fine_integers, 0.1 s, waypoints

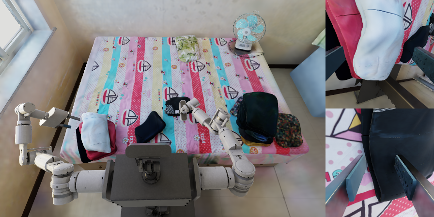R 663 -218 23, 47 1 -88, 88 4 47, 39. L 451 574 251, 20 -52 -83, 27 -78 56, 93. Camera -183 -47 1331, 56 -1 -83, -3 -100 -1
66307,-21776,2347,19051,19897,4845,3907,45091,57410,25081,25182,4303,1479,9308

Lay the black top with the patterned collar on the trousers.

66614,-21612,2527,19086,19947,4913,0,45097,57409,25095,25196,4296,1406,9369
